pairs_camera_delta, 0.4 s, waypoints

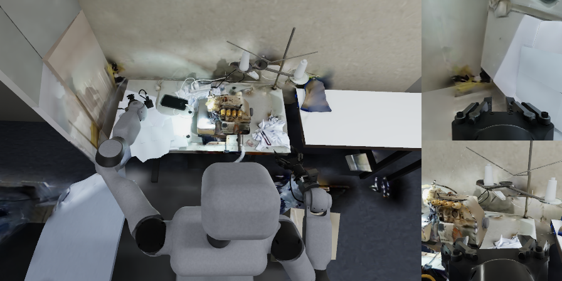R 349 38 1131, -26 -67 70, 96 -23 13, 88. L -488 -258 1424, -41 -38 83, 17 86 48, 21. Camera 1335, 0 -48 -88

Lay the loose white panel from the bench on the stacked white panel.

L: position x=-9 y=+33 z=-80 rotation rx=-4.0 ry=+1.9 rz=+3.6 grip=+1
